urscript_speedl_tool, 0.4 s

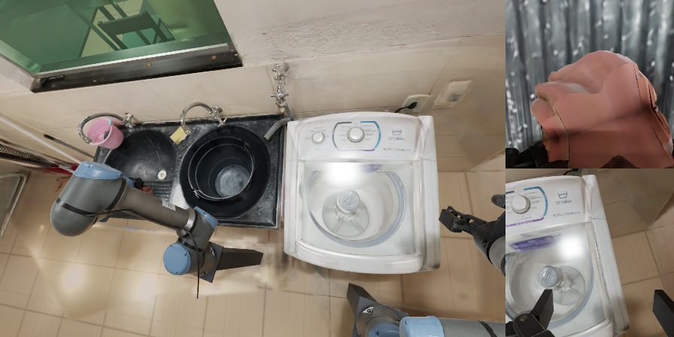R 318 682 82, 14 87 48, 95 2 -31, 87. L -980 1153 305, -2 98 -18, -8 -18 -98, 72. Camera 1120, -26 91 32, 96 28 0

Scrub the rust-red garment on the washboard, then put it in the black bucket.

speedl(in_tool([0.000, 0.000, 0.000, 0.00, 0.00, 0.00]), a=5) # right
rq_move(0) # right
speedl(in_tool([0.001, -0.029, 0.002, 0.00, 0.00, 0.00]), a=5) # left
rq_move(160) # left
